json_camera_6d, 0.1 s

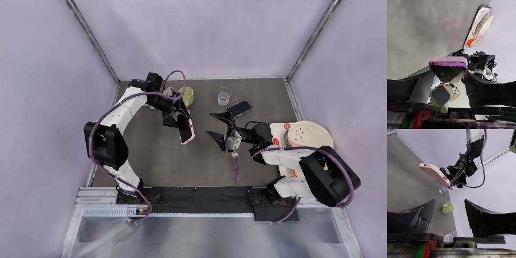R 74 -17 716, -98 -18 0, 16 -85 -50, 80. L -45 -37 758, 75 36 55, 65 -51 -56, 75. Camera 857, -4 -48 -87
{"right": {"position": [0.074, -0.017, 0.716], "rotation": [-0.094, 0.488, -0.868, 0.159, -0.853, -0.497], "gripper": 0.080}, "left": {"position": [-0.045, -0.037, 0.758], "rotation": [-0.079, -0.786, 0.613, 0.653, -0.506, -0.563], "gripper": 0.075}}

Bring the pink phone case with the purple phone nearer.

{"right": {"position": [0.072, 0.001, 0.736], "rotation": [-0.177, 0.215, -0.961, 0.211, -0.945, -0.250], "gripper": 0.090}, "left": {"position": [-0.056, -0.034, 0.794], "rotation": [-0.282, -0.779, 0.560, 0.772, -0.531, -0.349], "gripper": 0.060}}
